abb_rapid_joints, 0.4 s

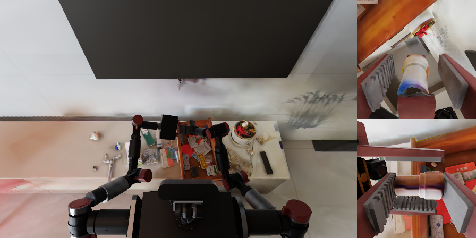R joints 147 -114 -99 -78 -1 98 25, 514 -14 230, 55 33 -77, 8 -94 -34, 39. L joints -130 -118 80 -69 -45 91 -73, 520 -15 221, 4 -96 -27, 84 -12 54, 43. Camera -102 19 1236, 57 1 -82, 0 -100 -1
T_ROB_R: MoveAbsJ [146.9,-114.4,-98.8,-77.8,-0.6,98.5,24.6], vmax, fine, tool0;
T_ROB_R: g_MoveTo 39.2;
T_ROB_L: MoveAbsJ [-130.2,-117.7,80.1,-68.6,-44.7,90.8,-73.3], vmax, fine, tool0;
T_ROB_L: g_MoveTo 43.0;

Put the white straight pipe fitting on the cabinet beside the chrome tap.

T_ROB_R: g_MoveTo 28.1;
T_ROB_L: MoveAbsJ [-129.7,-116.9,82.1,-68.3,-46.2,89.6,-73.7], vmax, fine, tool0;
T_ROB_L: g_MoveTo 35.3;
